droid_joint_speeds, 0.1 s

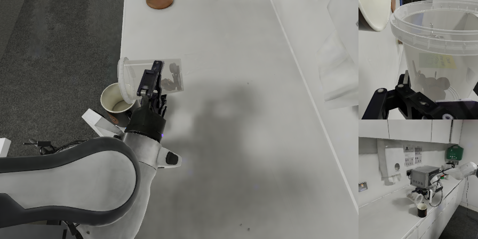R joints -11 37 20 -95 96 114 -48, 728 286 153, 28 96 0, -7 3 100, 81. Camera 745 -30 546, 3 45 -89, 100 -7 0

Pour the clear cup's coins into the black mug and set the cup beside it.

[-0.04, -0.06, 0.02, -0.10, 0.08, -0.07, -0.36, 0.54]
